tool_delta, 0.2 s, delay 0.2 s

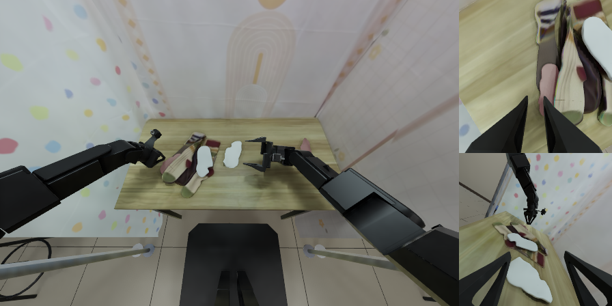R 69 503 292, -100 -6 6, 8 -59 81, 87. L -304 565 306, 24 90 37, 83 0 -55, 26. Base. Camera 629, 0 87 50, 100 0 0

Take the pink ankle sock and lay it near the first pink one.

R500500500500500500501 L497500511500500499501 B500500500
